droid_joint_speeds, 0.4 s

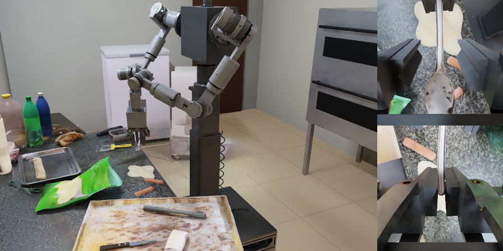R joints 131 -96 -120 -74 30 85 -22, 436 24 199, 9 36 -93, 97 -26 0, 6. L joints 55 102 -62 -80 -29 97 53, 455 83 210, -10 -32 -94, -95 32 -1, 38. Torso joints 224. Base. Camera 863 1676 890, -37 -86 -34, -92 39 0

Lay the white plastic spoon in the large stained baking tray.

[0.01, 0.01, -0.02, 0.00, 0.02, 0.00, 0.00, 1.00, 0.01, -0.09, 0.15, 0.04, -0.10, -0.14, -0.07, 1.00, 0.000, 0.000, 0.000, 0.000]
